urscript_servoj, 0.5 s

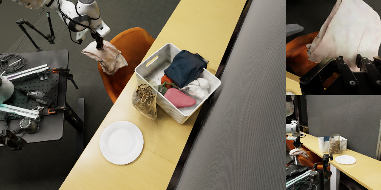R joints 21 33 5 -114 -8 149 31, 552 265 86, 3 0 -100, -1 100 0, 30. Camera 743 -562 1059, 3 45 -89, 100 -7 0
servoj([0.3618, 0.5810, 0.0854, -1.9946, -0.1434, 2.5967, 0.5490])
rq_move(168)

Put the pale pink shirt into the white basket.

servoj([0.3332, 0.3706, 0.1024, -1.9073, -0.1558, 2.2408, 0.3221])
rq_move(254)
